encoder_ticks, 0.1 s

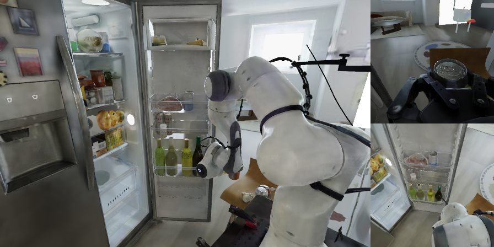R joints -27 56 -8 -111 -114 117 -11, 400 -500 804, -4 -96 -27, -100 4 -1, 67. Camera -34 433 1384, 64 -70 -32, -74 -68 0
1743,2684,1958,785,750,3375,1920,67

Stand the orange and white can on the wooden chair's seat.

1726,2748,1960,853,757,3382,1914,27
